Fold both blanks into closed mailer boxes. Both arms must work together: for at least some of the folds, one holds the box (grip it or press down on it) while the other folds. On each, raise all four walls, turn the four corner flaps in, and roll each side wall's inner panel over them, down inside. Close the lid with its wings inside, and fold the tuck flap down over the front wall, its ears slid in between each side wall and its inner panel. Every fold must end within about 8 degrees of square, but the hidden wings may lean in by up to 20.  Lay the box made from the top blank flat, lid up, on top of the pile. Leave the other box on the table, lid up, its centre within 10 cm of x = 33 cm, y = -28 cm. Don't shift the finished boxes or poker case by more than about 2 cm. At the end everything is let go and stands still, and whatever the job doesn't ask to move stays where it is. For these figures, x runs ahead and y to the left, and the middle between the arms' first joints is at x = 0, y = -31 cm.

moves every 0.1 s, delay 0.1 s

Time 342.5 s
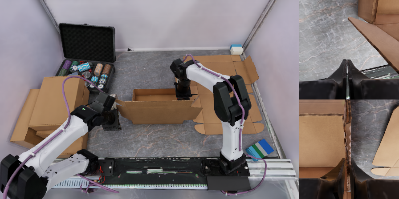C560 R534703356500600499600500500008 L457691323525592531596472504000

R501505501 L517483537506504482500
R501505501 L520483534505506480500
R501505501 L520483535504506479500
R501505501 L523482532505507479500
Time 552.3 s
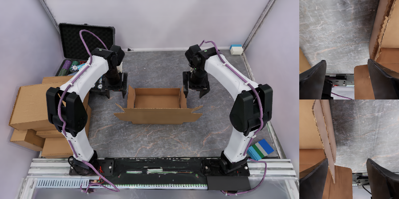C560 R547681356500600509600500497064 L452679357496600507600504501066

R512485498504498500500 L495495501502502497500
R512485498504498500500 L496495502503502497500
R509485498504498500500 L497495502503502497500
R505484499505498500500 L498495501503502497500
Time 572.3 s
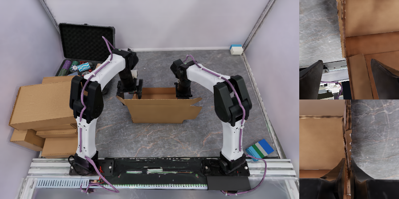C560 R535704356501600500600499497008 L471689352511596475599488500076

L497502494495501511500
L497502494496501509500
L497502495497501508500
L497502496498501507500
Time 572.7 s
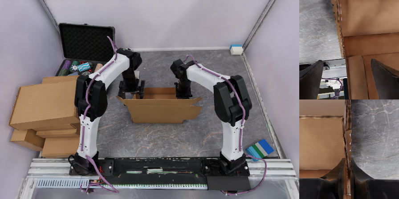C560 R535704356501600500600499497008 L472690352507596472600492498076

L496501497498500506500
L496501496498500506500
L495500496498500506500
L495500497498500506500
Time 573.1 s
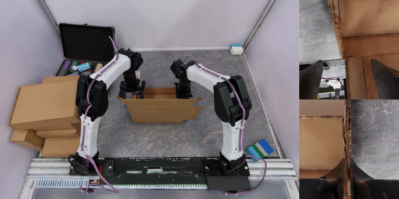C560 R535704356501600500600499497008 L473690352506596472600493498076

L494500497498500506500
L494500496498500506500
L494500495498500505500
L496499496499500504500
L497499498
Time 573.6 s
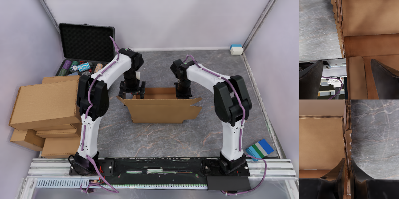C560 R535704356501600500600499497008 L472690351503596471600496498076

hold
hold
hold
hold
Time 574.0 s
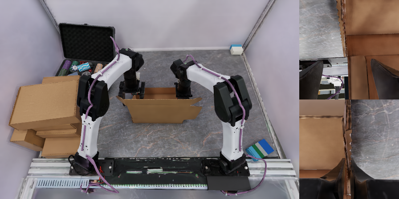C560 R535704356501600500600499497008 L472690350501596471600498498076

hold
L504501498500500500500
L508502495500500501500
L507502486
L504503479
L495503481
L488497489
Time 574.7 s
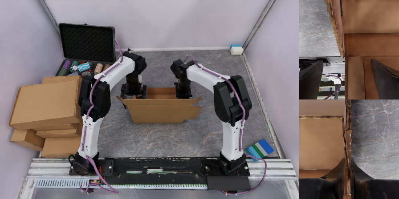C560 R535704356501600500600499497008 L473692346498594467600501497076

L486490501506499497500
L483490504507499497500
L481492506505500497500
L481495505504500498500
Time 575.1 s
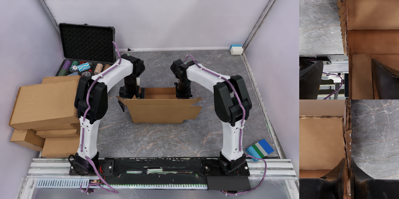C560 R535704356501600500600499497008 L470692343498594467600501499076

L487495505504502497500
L491495502504502497500
L498493510505503497500
L501492516506502497500
